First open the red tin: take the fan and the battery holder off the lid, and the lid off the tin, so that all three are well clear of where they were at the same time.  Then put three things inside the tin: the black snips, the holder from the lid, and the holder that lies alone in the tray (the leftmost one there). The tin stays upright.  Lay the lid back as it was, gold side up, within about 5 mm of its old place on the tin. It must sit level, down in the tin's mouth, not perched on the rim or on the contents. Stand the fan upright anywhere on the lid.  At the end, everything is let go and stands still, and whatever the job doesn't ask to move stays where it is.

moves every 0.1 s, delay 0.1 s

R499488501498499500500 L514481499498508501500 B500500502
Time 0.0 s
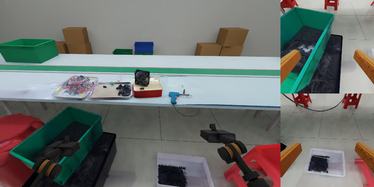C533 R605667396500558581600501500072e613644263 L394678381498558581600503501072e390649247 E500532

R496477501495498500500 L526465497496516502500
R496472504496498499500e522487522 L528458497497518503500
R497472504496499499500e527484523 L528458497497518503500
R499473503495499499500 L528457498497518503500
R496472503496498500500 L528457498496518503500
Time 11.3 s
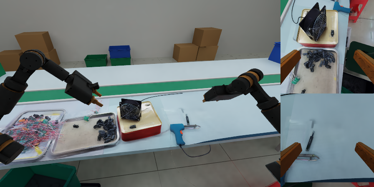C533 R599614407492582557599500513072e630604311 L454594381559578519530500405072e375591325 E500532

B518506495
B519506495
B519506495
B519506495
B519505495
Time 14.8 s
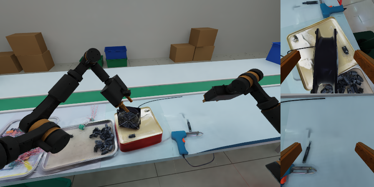C534 R598615402492582557599500513072e630605306 L486610382557581490483500401072e417584324 E500532

L498514501
L499509500
L499509501500501499500
L499512501
L499512501
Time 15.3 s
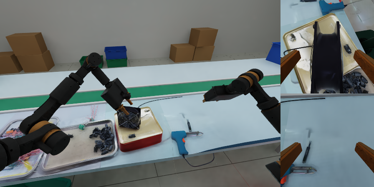C534 R598615402492582557599500513072e630605306 L486615382558581489482500402072e417586323 E500532

L500513500
L499514500
L499508500499501500460
L500502500499501500460
L501500500500500500460
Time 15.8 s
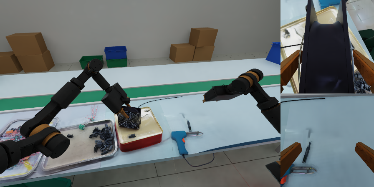C534 R598615402492582557599500513072e630605306 L485621382558581488481499402056e416588323 E500532

L500500500500500500460
L500500500500500500460
L500500500500500500460
L500501500500500500460
L500486500
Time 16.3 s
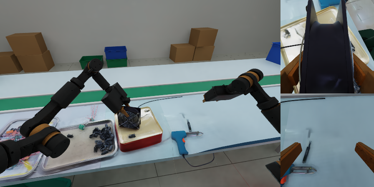C534 R598615402492582557599500513072e630605306 L485621382558581488481499402046e416588323 E500532

L500470500
L493471511501492500490
L485478521501483500490
L481482522500482500490
L481483522500482500490
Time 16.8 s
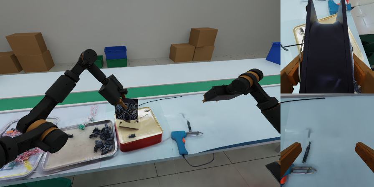C534 R598615402492582557599500513072e630605306 L481609388558581498497499400046e415584324 E500532

L491490512500490500490
L499497502
hold
hold
hold
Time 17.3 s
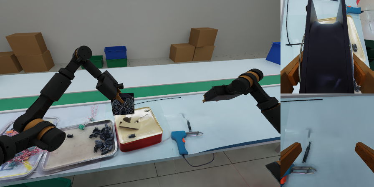C534 R598615402492582557599500513072e630605306 L477606392558581505510499401046e412584324 E500532

L495503509500495500490e498502500
L482512531499482500490e496504499
L466523552499470501490e493506499
L452528562499463501490e491506499
L445527560500463501490e491506499
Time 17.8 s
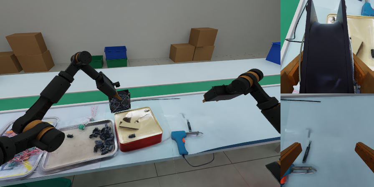C534 R598615402492582557599500513072e630605306 L467612409553581524543499410046e411586324 E500532

L449523547501470500490e492505499
L467514527501482500490e495504499
L488506509500494500490e498501500
L499501501
hold
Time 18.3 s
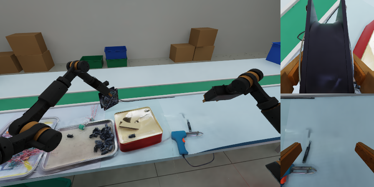C534 R598615402492582557599500513072e630605306 L449620427540581543573500432046e407587324 E500532

hold
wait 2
L499506500
L499512500
L500513500
L500513500
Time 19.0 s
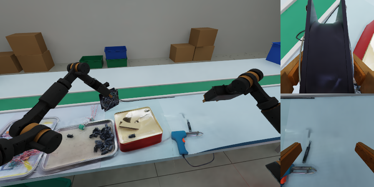C534 R598615402492582557599500513072e630605306 L449623427540581542573499432046e407589323 E500532

L499514500
L500511500
L500511500
L499513500
L499510500500500501490
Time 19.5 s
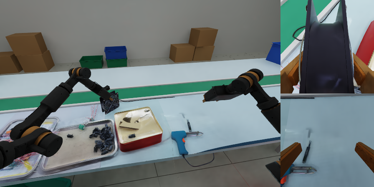C534 R598615402492582557599500513072e630605306 L449629427540581543573499432046e407592322 E500532

L500510500
L501513500
L500513499
L500511499
L500506500500500500522
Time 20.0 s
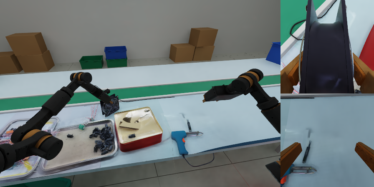C534 R598615402492582557599500513072e630605306 L449635427540581543574500432046e407594321 E500532

L500502500500500500522
L500501500500500500518
L500501500500500500507
hold
hold
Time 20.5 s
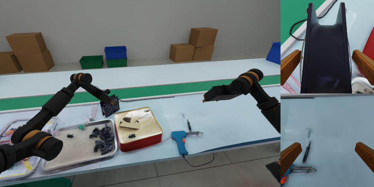C534 R598615402492582557599500513072e630605306 L449635427540581543574500432067e408594322 E500532

hold
L500481500
L500461500
L508465489499507503464
L515476477496514507464
L516480475495516508474
L517478476496516508485
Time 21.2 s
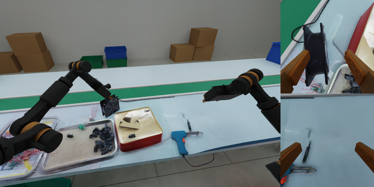C534 R598615402492582557599500513072e630605306 L452621420539586534563502423041e409587324 E500532

L510487487498508505495
L502496498
hold
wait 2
L506502495500501500500e501504499
L519508481498504503500e504513497
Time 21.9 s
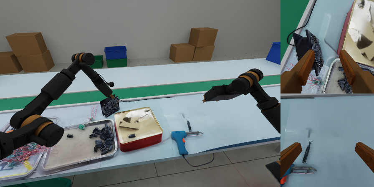C534 R598615402492582557599500513072e630605306 L457616415538588528554503416033e411582325 E500532

L535515461496508506500e509521495
L548520443496512507500e512530491
L554524428495515507500e513535488
L551525419495516507500e514534486
L543522421496516507500e513531486
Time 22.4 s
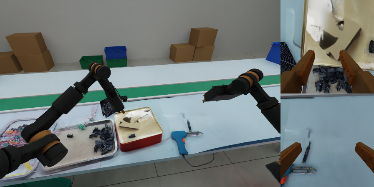C534 R598615402492582557599500513072e630605306 L478625386530594514536503407033e416594321 E500532

L532518432496513505500e511524488
L518510458498508503500e507515492
L506504485499503501500e503506497
L501502498
hold
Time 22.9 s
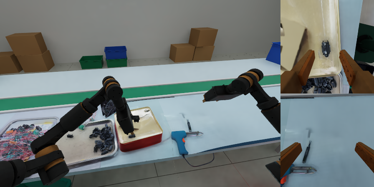C534 R598615402492582557599500513072e629605306 L489632362525597505520500402033e420603316 E500532

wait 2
R495502502e495502501
R480505506e482504505
R461510511500499501500e465506508
R442514512499498502500e449507509
R427519509497497502500e437507508
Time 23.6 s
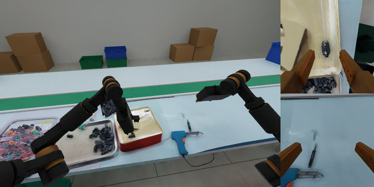C534 R586618405492582557599501513072e618606308 L489632362525597505520500402033e420603316 E500532

R416521504497495501500e430505504
R409522496497494500500e427503498
R407522487496494499500e428500492
R412520481496493498500e433498488
R424516478497493498500e444497485
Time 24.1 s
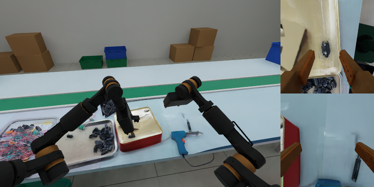C534 R542629405488585551598501522072e583608309 L489632362525597505520500402033e420603316 E500532

R443511480498495499500e459497486
R466506486499496499500e476498491
R487503494e492499497
R497501499
hold
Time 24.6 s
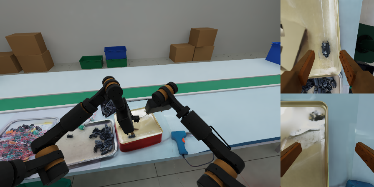C534 R520633398486586548596500529072e566607304 L489632362525597505520500402033e420603316 E500532

hold
hold
R501505497500500500460 L499506500500498500500
R501510494500500500460 L499512500500496500500
R501510494499500500466 L499512500500496500500
R501510494499500500477e510507499 L499512500500496500500
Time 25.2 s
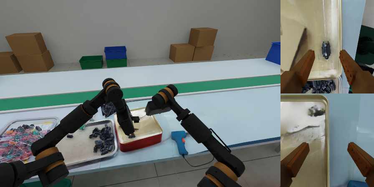C534 R521636397486586548596500529046e567609303 L489634362525596506524500403033e420605315 E500532

R501511494500500500488e512509499 L499514500500496500500
R502509496500500500495 L500511500
R500508498 L500510500
R500509500 L500511500
R501505500500500500471 L499507499500499500467
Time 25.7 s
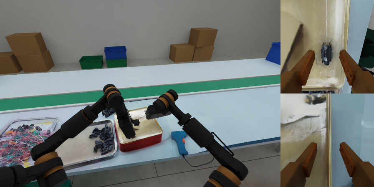C534 R521641395485587548596500529030e570612302 L489640362526596508529500404033e419609314 E500532

R501501499500500500471e506500502 L500502499500499500467
R500501500500500500481e505499503 L500501500500500500477
R501500501501500499492 L500500500500500500488
R500500500500500500495 L500500500500500500488
R500501500500500500495 L500500500500500500488
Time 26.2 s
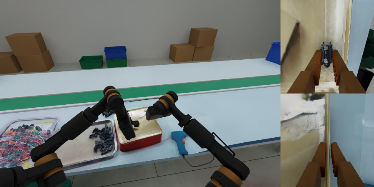C534 R521642394486587548596500529006e571612302 L489641362525596508529500404012e419609313 E500532

R500500500500500500495
R499493500 L500488500
R498488499 L500476500
R498476500 L500464501
R499468500 L501456501
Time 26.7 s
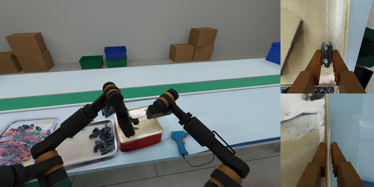C534 R522638394486587547596499529006e571611303 L488635362524597508529500404012e419606315 E500532

R513468502501509500495e505485512 L484460507
R527471503501517500495e507488510 L465467511
R531472503500518500495 L459470513
R530472503500518500495 L459470513
R530472503501518500495 L459470514500501500490
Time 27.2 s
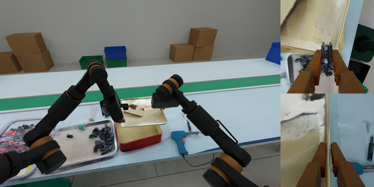C534 R532622395498587549600500506006e572604308 L475616366525597508529500404012e415597320 E500532

R530473502500518500495 L459470514
R516484502500509500495 L477482508
R502495502 L495496502
hold
hold
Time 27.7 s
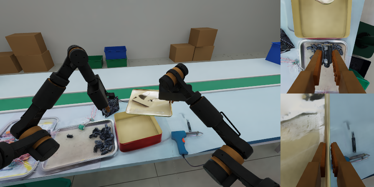C534 R541613395507586550599499487006e574599311 L462606371525596508529500404012e407590323 E500532

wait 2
R513505503500505501495e504504500
R548519511499518503495e515511500
R590535514498532504495e528520499
R623549508497542503495e538526496
R641557495497547501495e543529492
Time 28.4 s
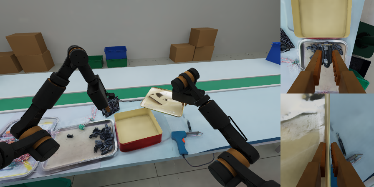C534 R569623400520588544588504452006e582605310 L462606371525596508529500404012e407590323 E500532

R644556479498548499495e544529489
R630549466499543497495e540526486
R602537464499534496495e533520487
R561522475499520497495e520511492
R522508490500507499495e507504496
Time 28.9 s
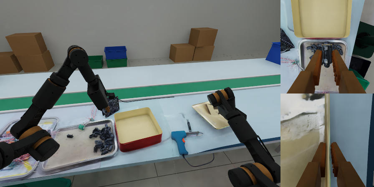C534 R635648385547587514529500404006e601617305 L462606371525596508529500404012e407590324 E500532

R503502498
hold
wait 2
L504505504e502501499
L513518513499499498490e509505498
L523535523499498497490e517510495
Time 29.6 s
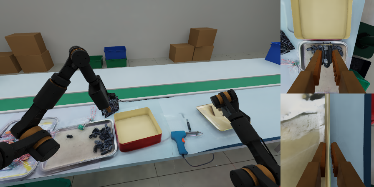C534 R638649384548587513526500403006e603619304 L464608372526596508529500404012e409591323 E500532

L529550528499498498490e524512493
L530562526e528512491
L527567521e528512490
L522564514500502502490e525510490
L515553507500503503490e520507492
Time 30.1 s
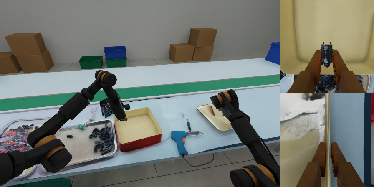C534 R638649384548587513526500403006e603619304 L478638386527596508530500405012e420597319 E500532

L509533501e512504495
L503512499e504502498
L501502500
hold
hold
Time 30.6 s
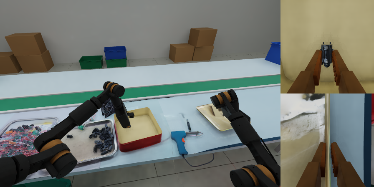C534 R638649384548587513526500403006e603619304 L481650387525596507528500404012e425599317 E500532

hold
R500506500499499499495 L499505500501500501490
R499512500 L499511500
R499512499 L499511499
R500512499 L499511499
R500513500 L500512500
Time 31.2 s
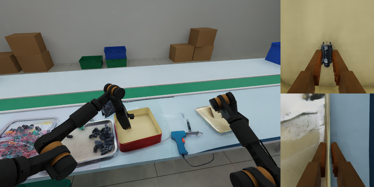C534 R638653384549586513527500404006e602620303 L482653387525596508529501404012e425600316 E500532

R500507500500500500523 L500507500500501501520
R500501500500500500523 L500501500500501501520
R500501500500500500516 L500500500500500500514
R500501500500500500505
hold
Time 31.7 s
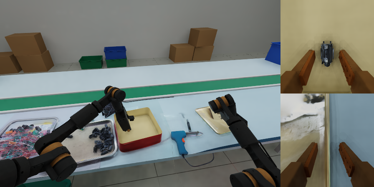C534 R638656384549586513526500404028e602621302 L481656387524597508528501404031e425601316 E500532

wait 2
R500488500 L500481500
R500475499 L500462500
R487473503500491500500 L501456502
R474477505500483500500 L500457501
R470477504500482500500 L483463498500508500500
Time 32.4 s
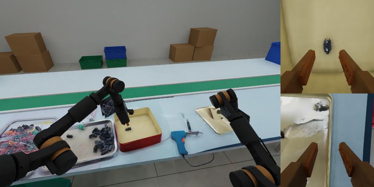C534 R634646385547586517536499407028e602619303 L481641387524597508528501404031e424596318 E500532

R470475505500482500500 L465470495500516500500
R470474505501482500500 L458474496500517500500
R471474504501482500500 L458474496501517500500
R484486503500490500500 L476484498501509500500
R497497501 L494497501
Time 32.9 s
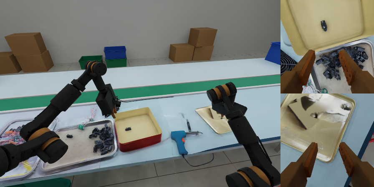C534 R619634387539586532564499423028e598619303 L464626384525597501500501400031e414591322 E500532

hold
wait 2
L493503500500501499500e494503500
L473513501499504499500e479509499
L448524501499507500500e462515497
L428531498499509500500e447520493
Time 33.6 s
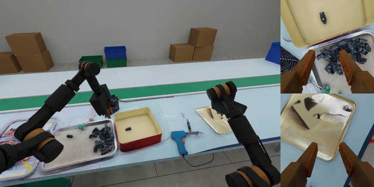C534 R618633388539586533565499424028e598619304 L455629385526597499494501400031e407593322 E500532

L415534492499511500500e437521487
L410532486500511500500e433519482
L413528481500511501500e436515478
L424522479500510501500e445509478
L441514482500508501500e458504481
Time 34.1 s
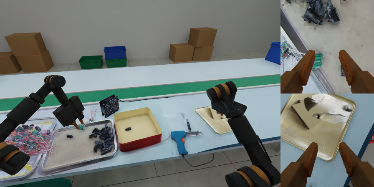C534 R618633388539586533565499424028e598619304 L412644379525597493472500404031e376602315 E500532

L464508488500505501500e475501488
L486503495e490500495
L497501499
hold
hold
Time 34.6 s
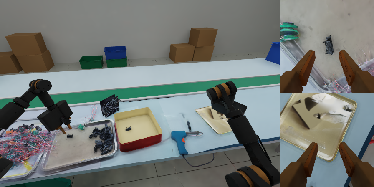C534 R618633388539586533565499424028e598619303 L399647375524597492466500406031e365603310 E500532

hold
R489503505500494500500e500502498
R460513516500478500500e500507493
R428525520500461500500e499513488
R409532512500454500500e499515485
R411531501500459500500e499513486
R441522495500474500500e499508491
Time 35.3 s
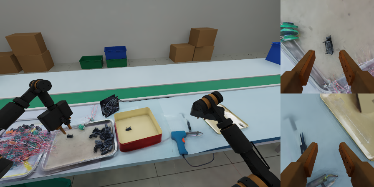C534 R585644395513586549597500474028e597623299 L399647375524597492466500406031e365603310 E500532

R478509497500491500500e500503497
R497502499
R501500500
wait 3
R500506500 L502505499500497500500
R501511499 L504511497500494500500
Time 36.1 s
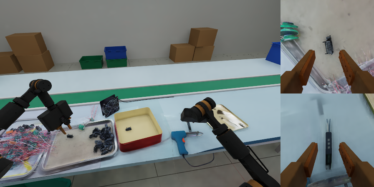C534 R574648394505586550599500490028e597626297 L399648375524597492467500406031e365604309 E500532

R501511499 L503511496499494500500
R501511500499500500500 L503511497499494500500
R501513499 L504513497500494500500
R501509499 L503509497500496500500
R500508499 L501508498
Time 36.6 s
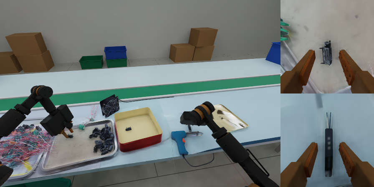C534 R574654394505587550599500490028e598628295 L400654373525597494478500403031e365609306 E500532

R500510500 L500510500
R501506500500501500472 L500506500500500500468
R501501500500501500472 L500501500500500500468
R500500500500500500482 L500500500500500500478
R500500500500500500490 L500500500500500500488
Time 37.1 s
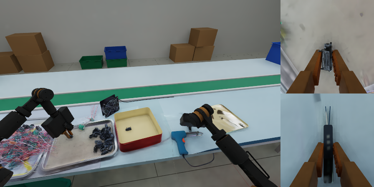C534 R574657394506587550599500489011e598628294 L400656373525597494479500402013e365610306 E500532

R500500500500500500490 L500500500500500500488
R500500500500500500490 L500500500500500500488
R500481500 L500480500
R499460500 L500460500
R481460501500496500490 L519461501501493500490
R464468499500492500490 L538470500501485500490
R458471498501491501490 L545472498500485499490
